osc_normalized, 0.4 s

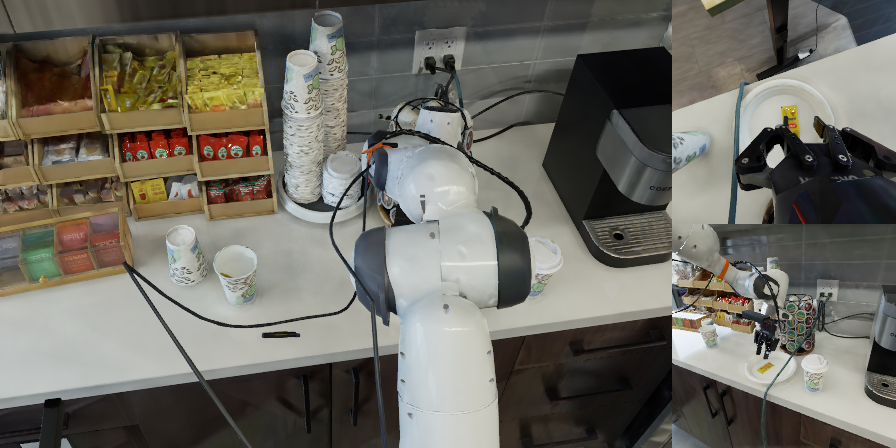R 569 -191 68, -33 15 -93, 44 90 -2, 50. Camera -189 200 1138, 64 -18 -74, -27 -96 0

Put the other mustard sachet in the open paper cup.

[-0.005, -0.036, -0.022, 0.002, 0.008, 0.014, -0.13]
